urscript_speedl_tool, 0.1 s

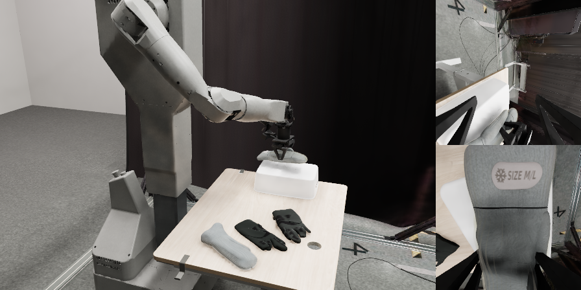R 297 667 1670, 4 100 -3, 54 0 84, 63. L 323 610 1863, 80 54 -27, 50 -84 -19, 89. Base. Camera 813, 0 34 94, 100 0 0

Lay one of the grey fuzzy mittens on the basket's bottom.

speedl(in_tool([-0.004, 0.172, 0.022, -0.09, -0.13, -0.62]), a=5) # right
rq_move(143) # right
speedl(in_tool([0.000, 0.000, 0.000, 0.00, 0.00, 0.00]), a=5) # left
rq_move(1) # left
set_base([0.000, 0.000, 0.00])
